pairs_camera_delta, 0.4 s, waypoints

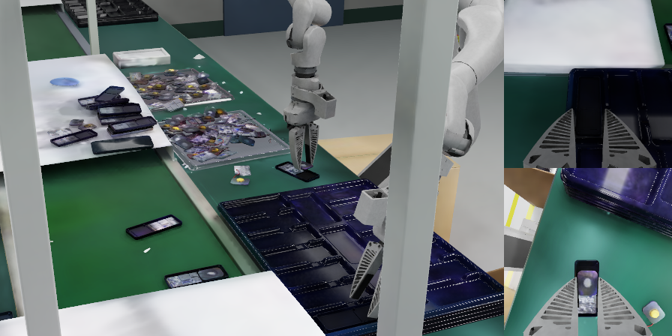R 137 -17 2006, 0 92 39, -75 26 -60, 35. L 207 241 1367, -35 90 24, -37 -37 85, 55. Camera 837, 0 -91 -40

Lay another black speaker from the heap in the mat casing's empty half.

R: position x=+7 y=+12 z=-1 rotation rx=+0.3 ry=+0.6 rz=+0.3 grip=-10 | L: position x=+0 y=+7 z=+3 rotation rx=-0.2 ry=-0.1 rz=+0.2 grip=-1
